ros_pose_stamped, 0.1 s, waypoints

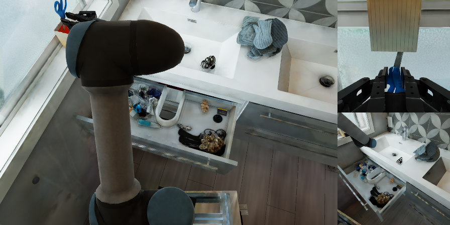R 491 549 260, 7 100 7, -100 7 0, 23. Camera -12 -7 814, 41 15 -90, 31 -95 -2
pose: {position: {x: 0.4913, y: 0.5495, z: 0.2602}, orientation: {x: -0.466, y: 0.498, z: 0.499, w: 0.535}}
gripper: {position: 0.0229}

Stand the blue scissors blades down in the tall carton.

pose: {position: {x: 0.4913, y: 0.5495, z: 0.2346}, orientation: {x: -0.468, y: 0.497, z: 0.501, w: 0.533}}
gripper: {position: 0.0001}
